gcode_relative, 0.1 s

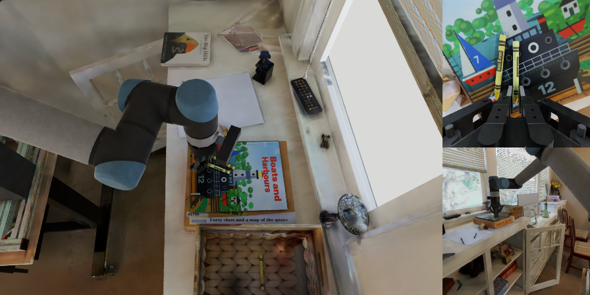R 768 -103 87, 0 0 -100, -44 -90 0, 7. Camera 796 -423 800, 2 45 -89, 100 -6 -1

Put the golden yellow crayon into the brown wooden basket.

G91 G1 X0.4 Y-2.0 Z8.6 A0.1 B0.0 C-0.4 S0.3
